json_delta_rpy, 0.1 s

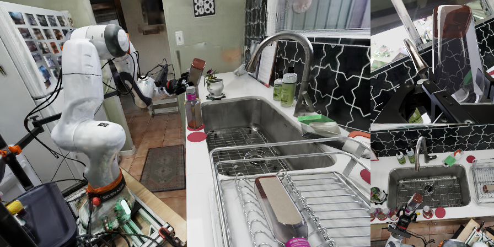R 540 17 469, 22 -92 31, -82 -35 -46, 59. Camera -119 -617 675, 60 67 -44, 70 -71 -13

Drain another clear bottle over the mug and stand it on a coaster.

{"arm": {"position": {"x": 4.7, "y": -14.4, "z": 1.7}, "rotation": {"roll": 6.3, "pitch": -3.0, "yaw": -0.7}, "grip": 0.22}}
